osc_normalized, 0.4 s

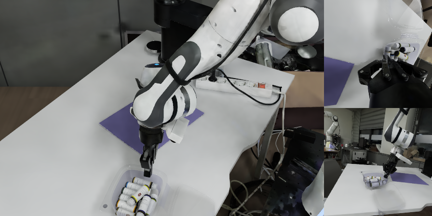R 510 156 74, -8 32 -94, -25 91 33, 10. Camera 112 762 962, 38 -66 -65, -87 -50 0

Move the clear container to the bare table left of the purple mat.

[-0.002, 0.002, -0.076, -0.002, 0.004, -0.001, 1.00]
